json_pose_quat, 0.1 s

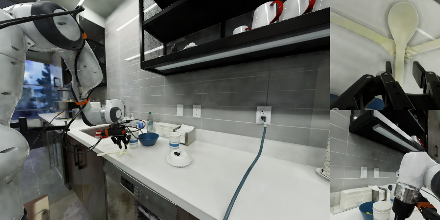R 456 270 27, 21 5 -98, -58 81 -8, 36. Camera 111 -438 359, 74 67 -9, 67 -74 0
{"arm": {"position": [0.456, 0.270, 0.027], "rotation": [0.110, -0.309, 0.945, -0.008], "gripper": 0.036}}

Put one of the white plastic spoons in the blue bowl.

{"arm": {"position": [0.463, 0.275, 0.018], "rotation": [0.122, -0.308, 0.943, -0.006]}}
